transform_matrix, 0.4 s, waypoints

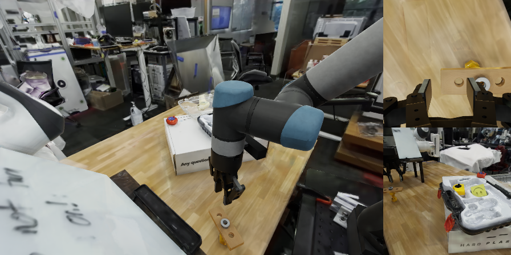R 391 118 145, 1 1 -100, -82 57 0, 38. Camera 265 450 559, 48 -72 -50, -85 -53 -4
matrix: -0.565 -0.825 0.013 0.391 -0.825 0.565 0.014 0.118 -0.019 -0.003 -1.000 0.145; gripper: 0.038

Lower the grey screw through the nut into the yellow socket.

matrix: -0.535 -0.843 0.045 0.460 -0.841 0.537 0.060 0.022 -0.075 -0.006 -0.997 0.176; gripper: 0.028
